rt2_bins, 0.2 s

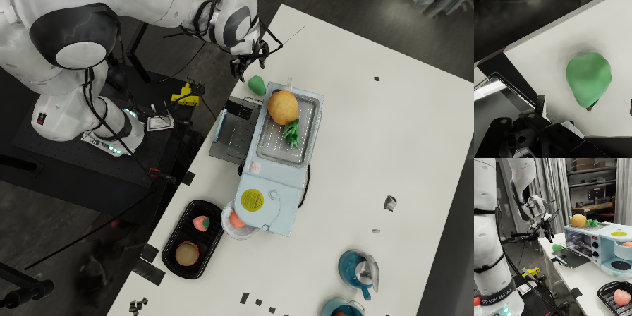R 401 330 97, 21 -14 -97, 60 80 1, 86. Camera 497 -180 947, -7 22 -97, 96 29 0

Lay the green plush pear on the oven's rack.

0 131 127 129 148 137 122 6
